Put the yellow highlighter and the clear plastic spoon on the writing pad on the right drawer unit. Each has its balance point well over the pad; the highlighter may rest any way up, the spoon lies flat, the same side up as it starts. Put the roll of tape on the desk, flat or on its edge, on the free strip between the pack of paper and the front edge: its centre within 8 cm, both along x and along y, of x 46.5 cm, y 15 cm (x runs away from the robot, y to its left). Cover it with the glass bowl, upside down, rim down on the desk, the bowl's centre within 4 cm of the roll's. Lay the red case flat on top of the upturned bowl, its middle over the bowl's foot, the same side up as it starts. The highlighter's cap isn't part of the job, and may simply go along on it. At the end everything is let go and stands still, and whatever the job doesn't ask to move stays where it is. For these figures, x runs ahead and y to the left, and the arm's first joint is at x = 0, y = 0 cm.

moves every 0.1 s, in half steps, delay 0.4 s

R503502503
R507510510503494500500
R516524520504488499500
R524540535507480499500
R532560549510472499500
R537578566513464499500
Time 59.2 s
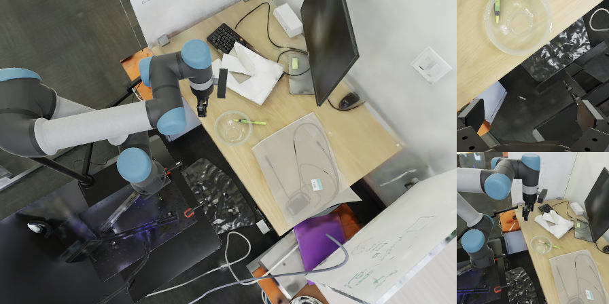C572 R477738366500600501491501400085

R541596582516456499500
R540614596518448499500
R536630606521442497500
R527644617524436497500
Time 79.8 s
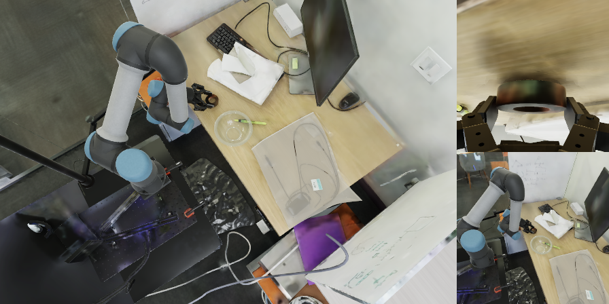C572 R477825417582556510488500599061

R499500501500498500525
R499500501500500500525
R500500500500500500525
R500500500500500500525
R500500500500500500524
R500500500500500500510
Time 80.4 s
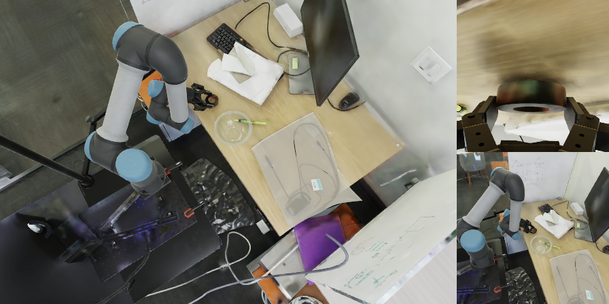C572 R477825417582556510488500599061

hold
hold
hold
hold
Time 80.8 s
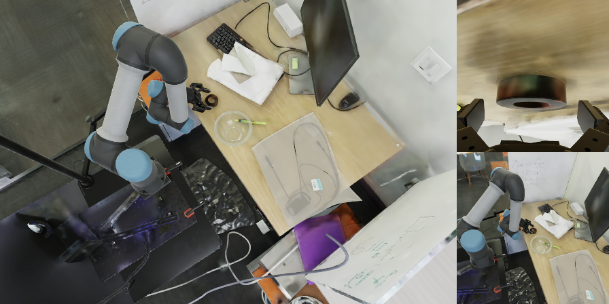C572 R477825417582556510487500599085

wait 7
R485474492503506500500
R469446488507512499500
R474440478516526496495
R483440470523538495495
R497452465530548491484
R508462462534554490484
R517468462537556487474
R520472463539556486476
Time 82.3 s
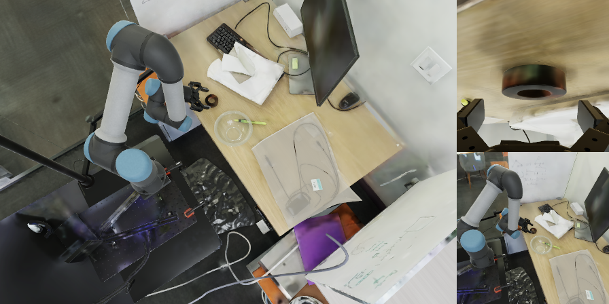C572 R474820415583555507494496600085

R522474465540556484471
R524474467540556484475
R522474468542554483477
R524472470542554483482
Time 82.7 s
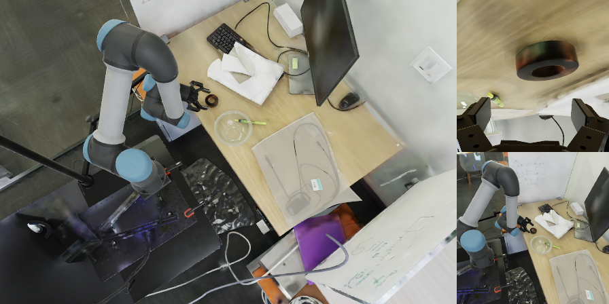C572 R475816411586552495516482597069

R521472470543554485489
R521474470543554485493
R519474471544554486500
R519476471544554489500
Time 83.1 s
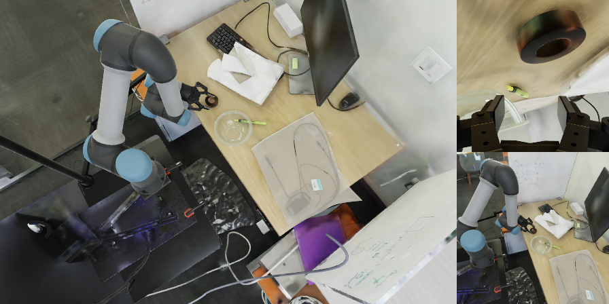C572 R478813407586548484535465587045

R518478472544554489500
R517480474544554489500
R513486479536542491500
R512486481534542490500
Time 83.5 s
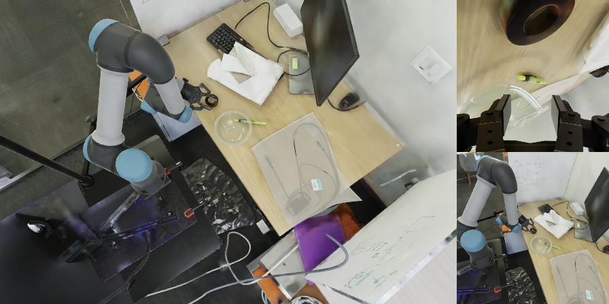C572 R480810403584547473551449569038

R511488482534540490500
R509490486529532493500
R509490486529536493500
R508490488530536491500
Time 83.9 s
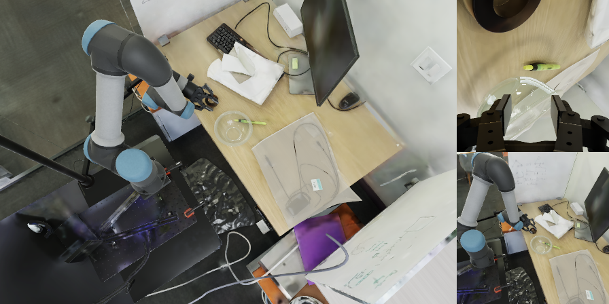C572 R482809400580549465560437549038

R507490490526534492500
R507490490527534491500
R507490490527536491500
R507492490527534491500
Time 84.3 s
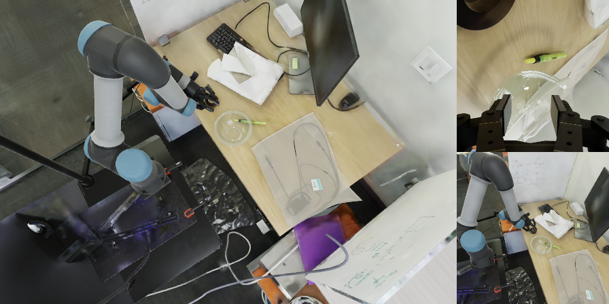C572 R482808398576551459564430531038

R507492490527534491500
R507492490527534491500
R507492490524532491500
R506492492522528491500
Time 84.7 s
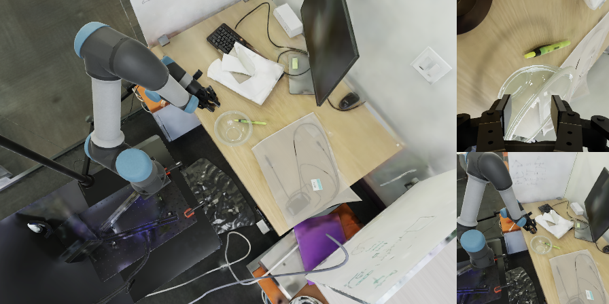C572 R483807397571553454565425514038

R504492493520528492500
R504492493520528492500
R504494493520528492500
R506494495520528492500
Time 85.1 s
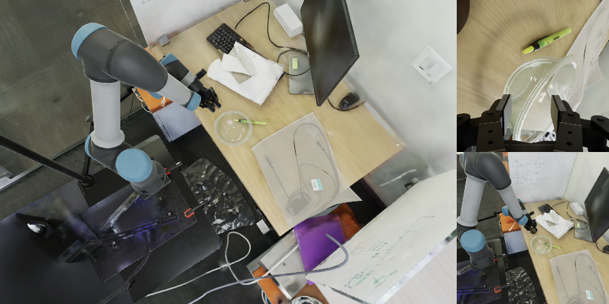C572 R484807396567555451563422497038

R506494495522530491500
R504494493522532491500
R504494493524534491500
R503494494520528492500
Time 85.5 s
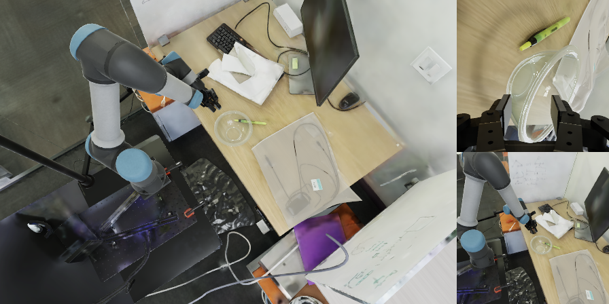C572 R484806395563557448559421484038

R503494494522530491500
R503494494522534491500
R504494496522534491500
R503494497519526494500
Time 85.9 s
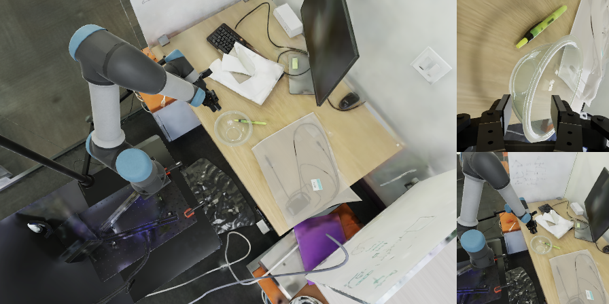C572 R484806394558560445553421470038

R503494497513518496500
R501496499507510499500
R503496500504506499500
R503496500
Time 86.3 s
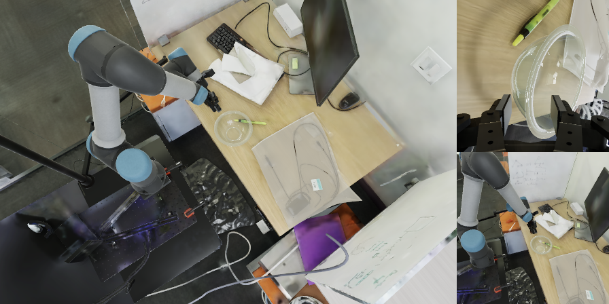C572 R485806394553563443546422457038

R503496500
R503496500
hold
hold
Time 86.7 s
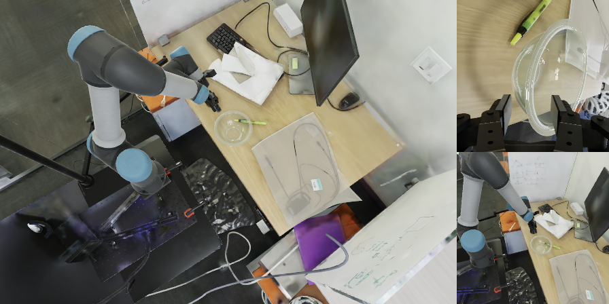C572 R485805394551564443543423453038

hold
R510514490
R525540471
R534552460
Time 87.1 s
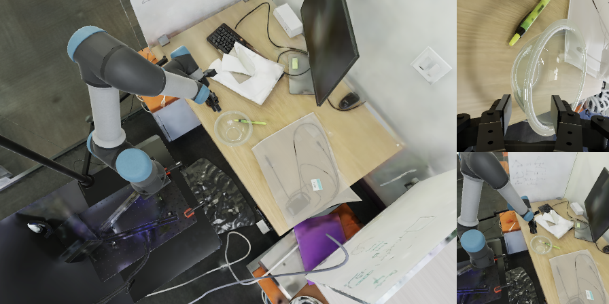C572 R485805394551564443543423452038

R528548463
R519536471
R511522482
R503514489
R500508494
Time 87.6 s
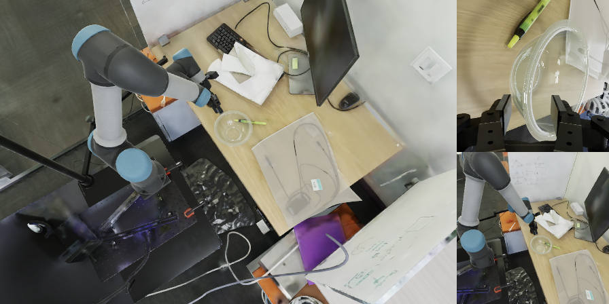C572 R488809391551564443543423452038

R499504499
hold
hold
R497496503
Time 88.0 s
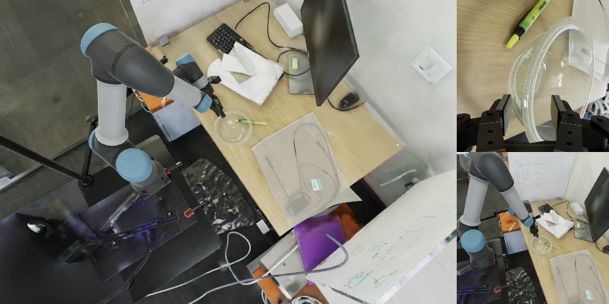C572 R490811388551564443543423452038

R497496503
R500496503
R500496503
R503496503
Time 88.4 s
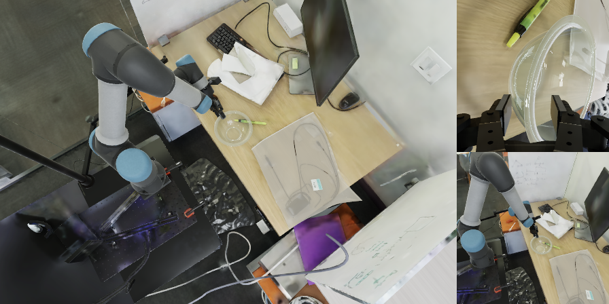C572 R490812388551564443543423453038

hold
hold
hold
R500500500500500500463
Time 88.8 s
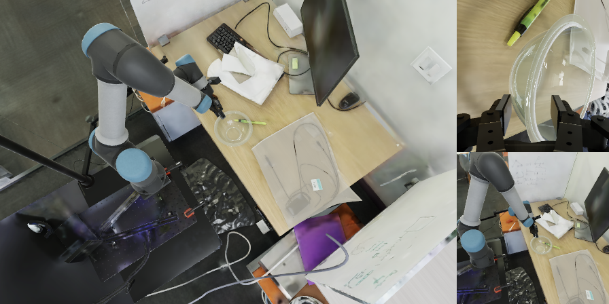C572 R489812388551564443543423453038

R500502500500500500463
R500502500500500500463
hold
R499502499500500500472
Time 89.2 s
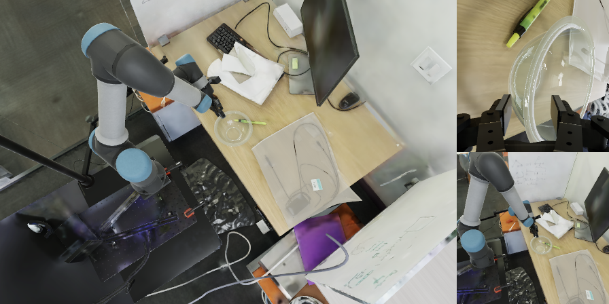C572 R489811389551564443543423452038

R499502499500500500486
R499502499500500500489
R499502499500500500489
R499502499500500500489
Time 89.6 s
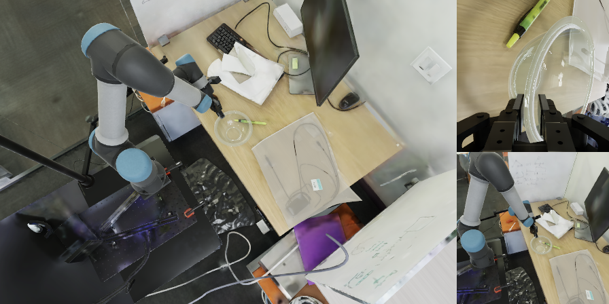C572 R490811389551564443543423452011

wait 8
R501466499507500507490
R503434497515500513490
R504412496526500522490
R506398497537500531490
R504400502544500536490
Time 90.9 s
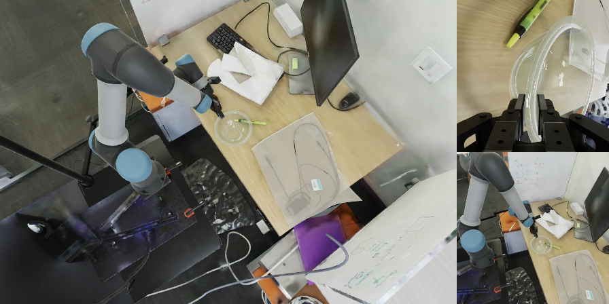C572 R489811388551564443543423452011

R503404506550502539490
R501410513552502542490
R498416518554502540490
R496424523555502542490
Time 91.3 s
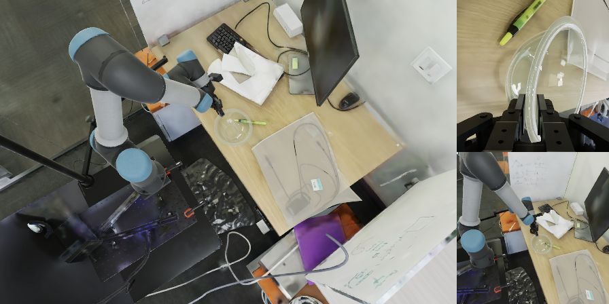C572 R490802388544575451550434444010

R495430527554500540490
R492436532554500540490
R492442535554500540490
R490446539555502542490
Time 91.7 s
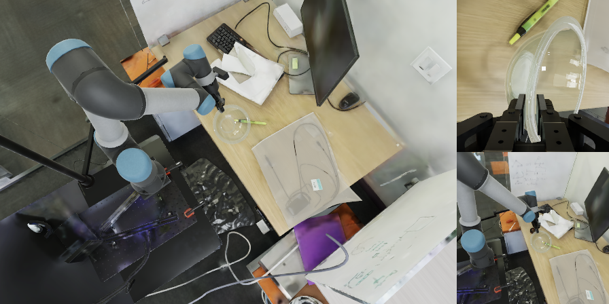C572 R489793389528590468559457432010

R489448541555502542490
R487452542555502542490
R489454543554502540490
R487454545554502540490
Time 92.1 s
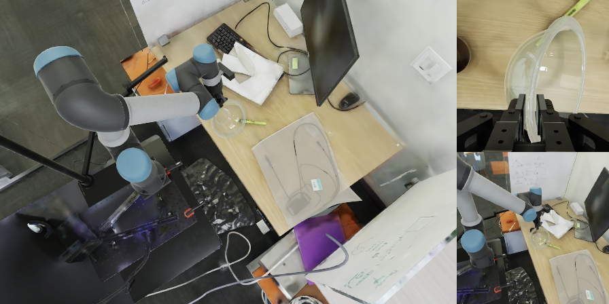C572 R487787393511599489564484425010

R487452545554502540490
R487454545554502540490
R487458545555502542490
R487466542555502542490
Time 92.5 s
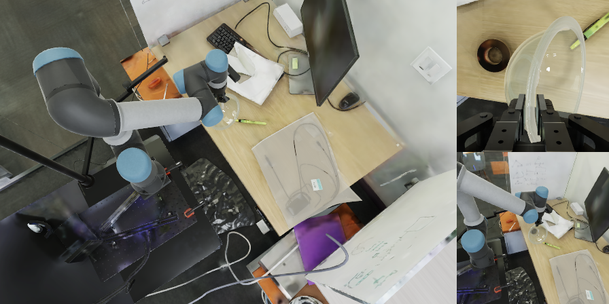C572 R485782398492599511564513424010

R487474542555502542490
R489486541555502542490
R490494539554504540490
R492504535554504540490
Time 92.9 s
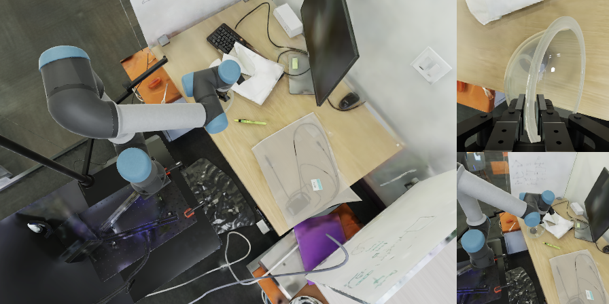C572 R483778403475591532559541430010

R493512531554504540490
R495522527551504540490
R496530523550502539490
R499528517541502533490
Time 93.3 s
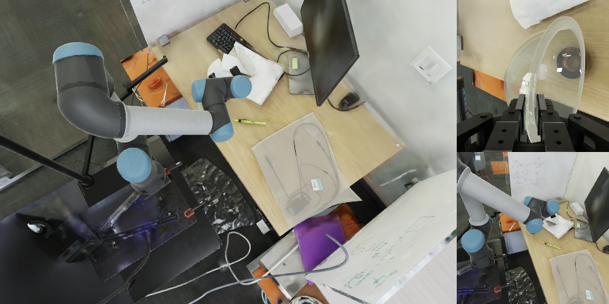C572 R481777408460576551548565441010

R501530513539502530490
R503532509536502527490
R505536506534502525490
R506530503526502519490
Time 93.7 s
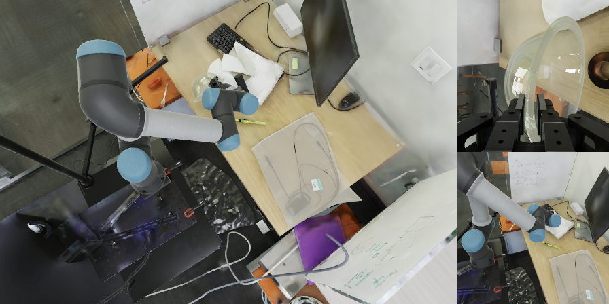C572 R479780411449556565535583456010

R507532502525502518490
R508534500522502518490
R507536499522502518490
R509540497523502519490
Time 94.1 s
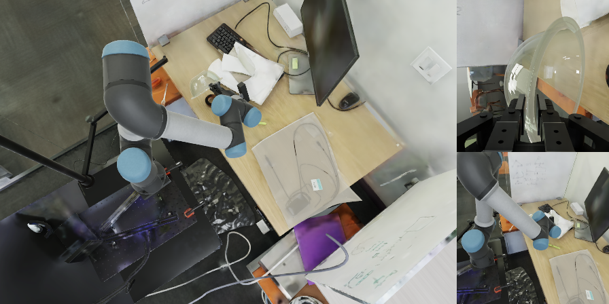C572 R479785412444540572525592469010

R509534497521502516490
R512534492517502512490
R515534489514502509490
R518536484511500506490
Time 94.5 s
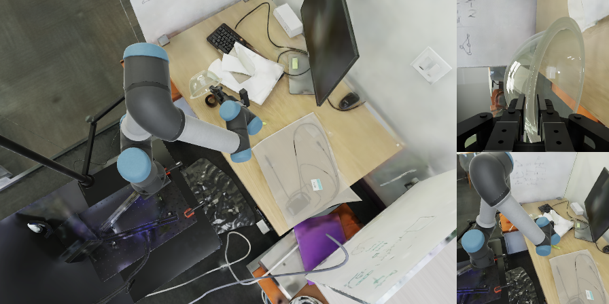C572 R479789412441529576517596477010

R521536481508500506490
R518530484506500503490
R518528481
R519528479
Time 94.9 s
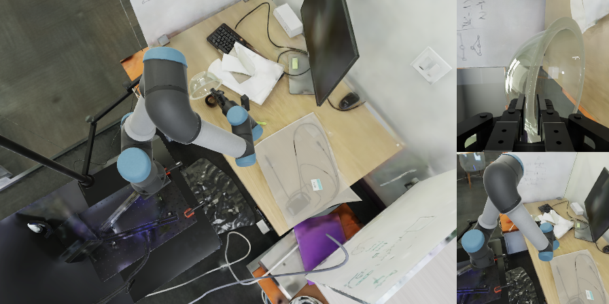C572 R480794411441520578512598484010

R519526479
R522530477
R522532477
R522530477
